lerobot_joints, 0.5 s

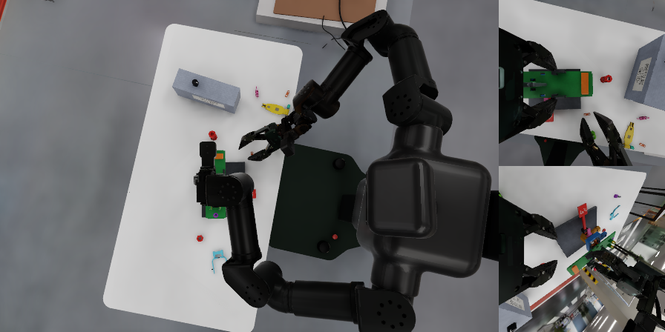R joints -31 -69 74 -128 -18 20 -16, 416 -103 92, 70 54 -47, 71 -43 56, 56. L joints -71 15 -75 -89 -8 83 -74, 496 13 131, 4 -16 -99, -97 -23 0, 69. Camera 368 57 1193, 2 -11 -99, -98 -22 1
{"right_j1.pos": -31.2, "right_j2.pos": -68.7, "right_j3.pos": 74.1, "right_j4.pos": -127.7, "right_j5.pos": -18.0, "right_j6.pos": 20.0, "right_j7.pos": -16.4, "right_grip.pos": 59, "left_j1.pos": -71.3, "left_j2.pos": 14.5, "left_j3.pos": -75.3, "left_j4.pos": -88.7, "left_j5.pos": -7.7, "left_j6.pos": 82.7, "left_j7.pos": -74.4, "left_grip.pos": 73}

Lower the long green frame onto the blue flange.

{"right_j1.pos": -31.2, "right_j2.pos": -68.7, "right_j3.pos": 74.1, "right_j4.pos": -127.7, "right_j5.pos": -18.0, "right_j6.pos": 20.0, "right_j7.pos": -16.4, "right_grip.pos": 59, "left_j1.pos": -70.8, "left_j2.pos": 14.9, "left_j3.pos": -75.0, "left_j4.pos": -89.7, "left_j5.pos": -7.9, "left_j6.pos": 83.2, "left_j7.pos": -74.3, "left_grip.pos": 30}
